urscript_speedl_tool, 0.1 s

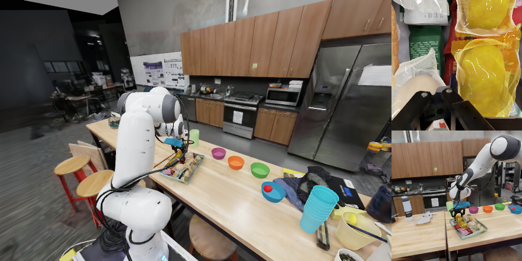R -157 638 868, -2 100 -3, -90 -1 44, 60. Camera 701, -2 44 90, 100 5 0

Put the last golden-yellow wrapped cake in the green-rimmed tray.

speedl(in_tool([0.000, 0.000, 0.000, 0.00, 0.00, 0.00]), a=5)
rq_move(62)
